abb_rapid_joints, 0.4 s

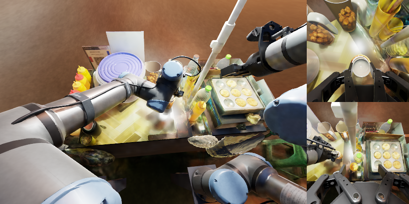R joints -72 -55 -113 -77 81 15, 377 -361 400, 45 -2 -89, 0 -100 2, 88. L joints -123 -109 -103 -38 91 -4, 475 -171 148, 30 -18 -94, -51 -86 1, 47. Camera 73 -6 752, 50 -8 -86, -9 -100 3
T_ROB_R: MoveAbsJ [-71.8,-54.8,-113.0,-76.6,81.0,15.1], vmax, fine, tool0;
T_ROB_R: g_MoveTo 87.6;
T_ROB_L: MoveAbsJ [-123.4,-108.9,-102.7,-38.2,91.0,-4.0], vmax, fine, tool0;
T_ROB_L: g_MoveTo 47.1;

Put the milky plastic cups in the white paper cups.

T_ROB_L: MoveAbsJ [-123.4,-109.7,-103.2,-37.0,91.0,-4.0], vmax, fine, tool0;
T_ROB_L: g_MoveTo 46.4;
